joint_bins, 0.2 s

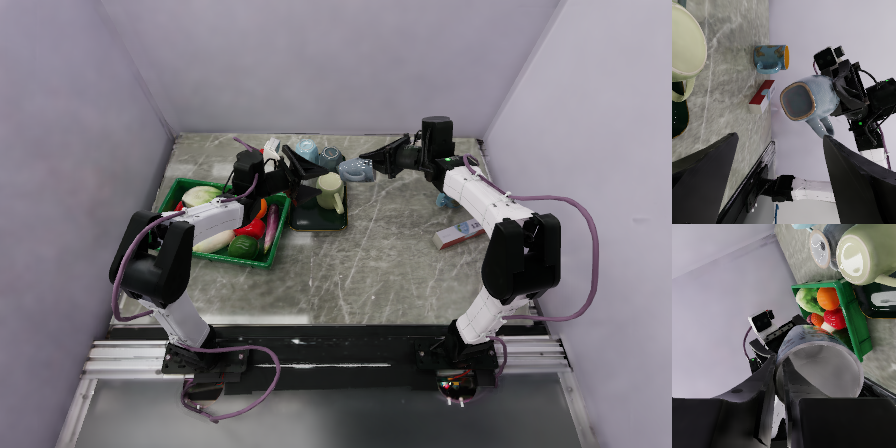R joints 12 99 77 -10 -36 84, 438 -90 257, 55 72 -42, -44 -18 -88, 8. L joints -20 101 58 27 37 -73, 402 31 211, 53 -82 -20, 0 -24 97, 87. Camera -124 9 863, 51 -3 -86, -2 -100 2

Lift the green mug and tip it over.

123 143 156 96 140 96 0 121 131 148 92 104 149 254
